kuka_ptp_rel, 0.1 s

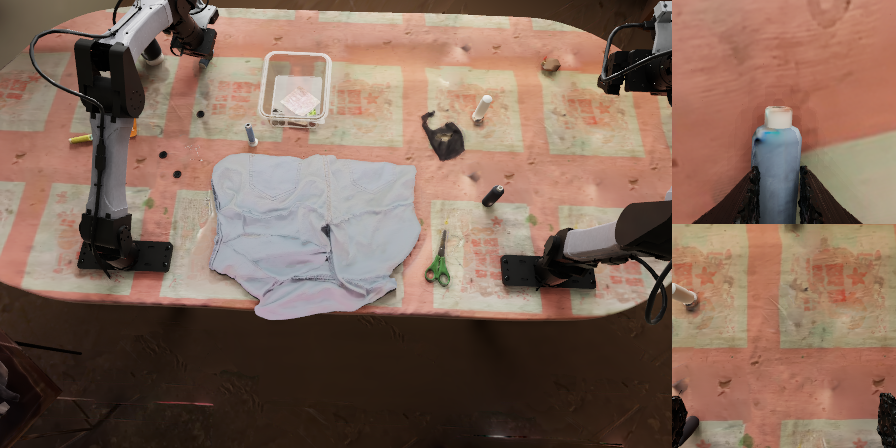R joints -14 77 99 -84 -6 -12, 275 -514 306, 47 -1 -88, -1 -100 1, 94. L joints -10 145 129 -56 1 2, 551 362 21, 28 -8 -96, -23 -97 1, 21. Camera -266 -6 962, 35 1 -94, 4 -100 0

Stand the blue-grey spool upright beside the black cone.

L: PTP_REL {A1 0.29, A2 -0.56, A3 0.20, A4 -0.80, A5 0.77, A6 2.64}
L: GRIP(16.6)
